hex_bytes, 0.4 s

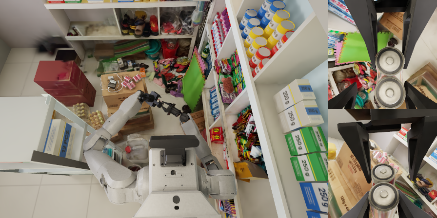R 4 1213 565, -82 6 57, 48 -48 73, 33. L -27 1197 588, 56 79 24, -46 54 -70, 59. Camera 1358, 1 92 39, 100 -1 0

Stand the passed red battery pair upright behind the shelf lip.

80E80B7037EE7F980BCAB7FA7FE6A48368157D254B
